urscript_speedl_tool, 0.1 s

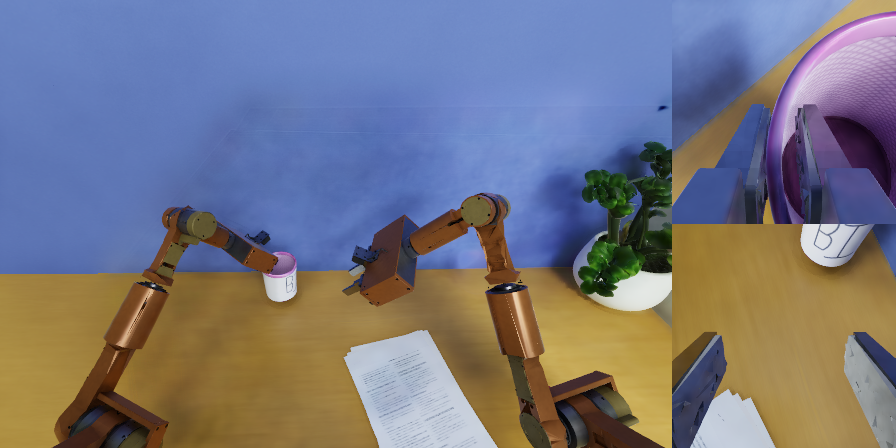R 38 483 446, -62 76 21, 25 -6 97, 43. L -160 573 600, 47 77 43, 73 -7 -68, 8. Base. Camera 677, 1 61 80, 100 -1 0

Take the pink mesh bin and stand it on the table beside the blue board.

speedl(in_tool([0.000, 0.000, 0.000, 0.00, 0.00, 0.00]), a=5) # right
rq_move(127) # right
speedl(in_tool([0.010, -0.005, 0.005, 0.01, 0.05, 0.00]), a=5) # left
rq_move(255) # left
set_base([0.000, 0.000, 0.00])
